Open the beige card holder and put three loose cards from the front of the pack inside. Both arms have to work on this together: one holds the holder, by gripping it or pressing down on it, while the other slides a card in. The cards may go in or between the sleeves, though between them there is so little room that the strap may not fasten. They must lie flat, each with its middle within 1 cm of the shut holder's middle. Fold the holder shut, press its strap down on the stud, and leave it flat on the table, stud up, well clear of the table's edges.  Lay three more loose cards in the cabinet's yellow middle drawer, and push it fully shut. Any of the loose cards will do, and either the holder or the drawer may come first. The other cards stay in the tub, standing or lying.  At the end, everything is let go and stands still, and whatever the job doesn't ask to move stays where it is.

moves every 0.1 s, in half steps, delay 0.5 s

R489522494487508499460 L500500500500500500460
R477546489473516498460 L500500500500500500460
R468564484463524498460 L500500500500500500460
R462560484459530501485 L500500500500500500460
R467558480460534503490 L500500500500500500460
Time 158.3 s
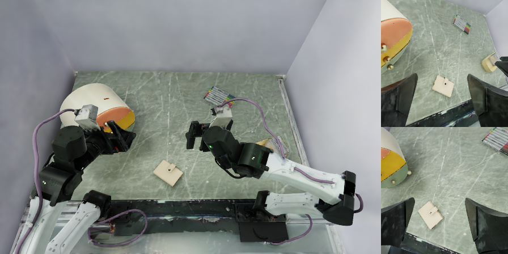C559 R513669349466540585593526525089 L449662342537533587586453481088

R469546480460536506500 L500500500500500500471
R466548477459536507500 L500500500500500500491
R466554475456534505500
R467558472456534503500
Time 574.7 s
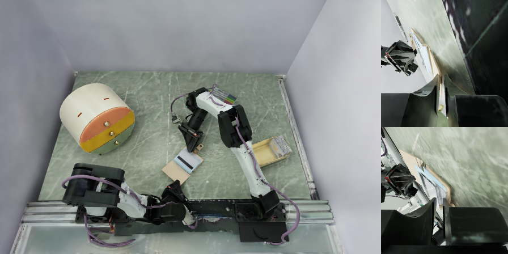C559 R505729358455564437544577547010 L496731322552554566465584459007

R521508522506502499500
R521508522508502498500
R521508522506502499500
R521508522506502499500
R522508524506502499500
R522506524506502499500
R524504526506502499500
R524504527508500500500
R524504526508500500500
R523502522506500499500
R517490513
R516486507
R516486507
R515486505
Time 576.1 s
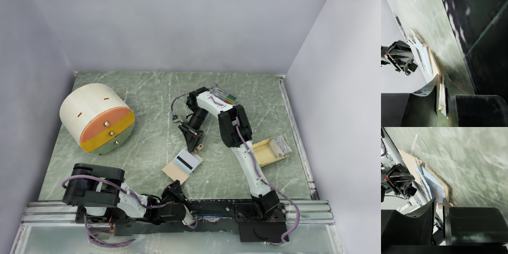C559 R506730360456565438543576549011 L496731322552554566465584459007

R511488506
R506488501
R502488498
R498490492
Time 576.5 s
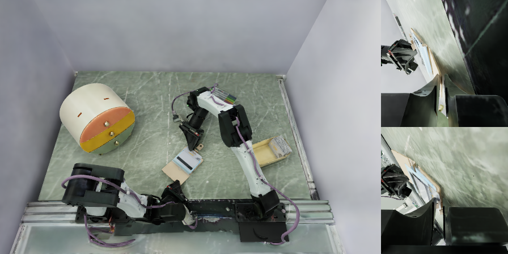C559 R506731361456566439543575550011 L496731322552554566465584459007

R496490493
R496490493
R496490493
R496490493
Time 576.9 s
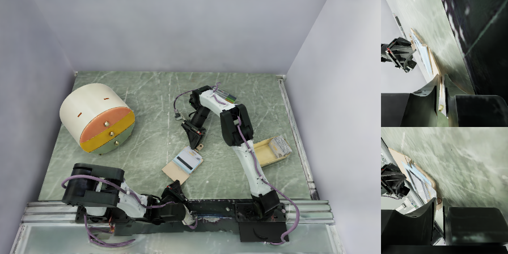C559 R508731363456567440543574551011 L496731322552554566465584459007

R496490493
R497490495
R497490495
R497492497
R498492498
R496494499
R496494499
R496494499
R498494500
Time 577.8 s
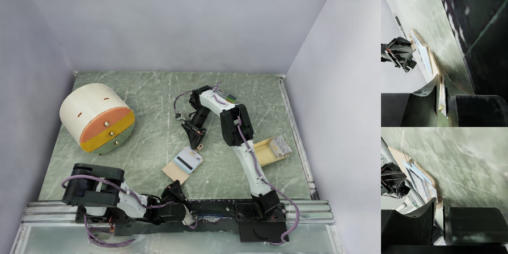C559 R509731363456567440544574551011 L496731322552554566465584459007

R498494500
R498494498
R498494498
R498496500
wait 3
R496502499
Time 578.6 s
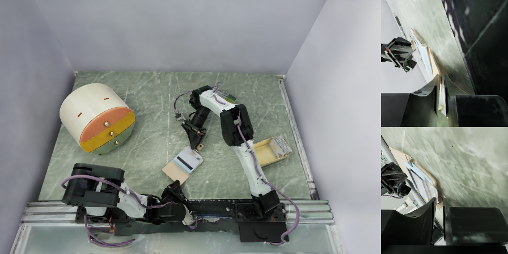C559 R509731362456567440544574550011 L496731322552554566465584459007

R491504498
R489504494
R488504492
R485506489
R485506487
R487504488
R490502494
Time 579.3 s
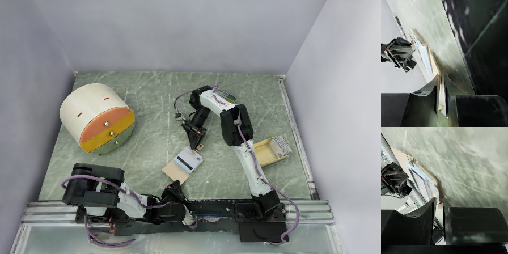C559 R509730362456566439545575549011 L496731322552554566465584459007

R493502497
R496502499
R498504498
R498502498
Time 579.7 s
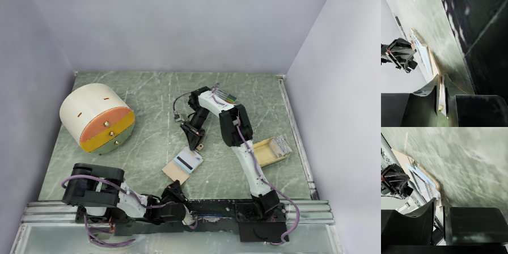C559 R507731361456566439545575548011 L496731322552554566465584459007

hold
hold
hold
hold
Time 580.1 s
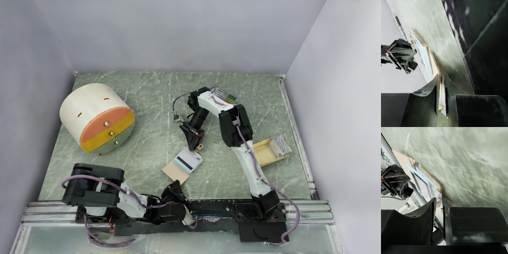C559 R507731360456566439545575549011 L496731322552554566465584459007

hold
hold
R500498500
R500494498
